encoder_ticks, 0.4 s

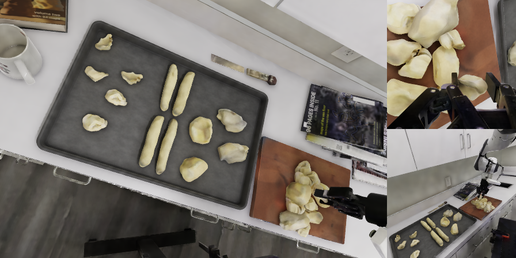R joints -39 20 -16 -121 34 125 -44, 367 -380 132, 21 36 -91, 53 74 42, 41. Camera 449 200 724, 19 -32 -93, -7 -95 32
1605,2281,1865,671,2440,3466,1544,41

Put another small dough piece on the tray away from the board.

1666,2217,1906,561,2484,3606,1554,0
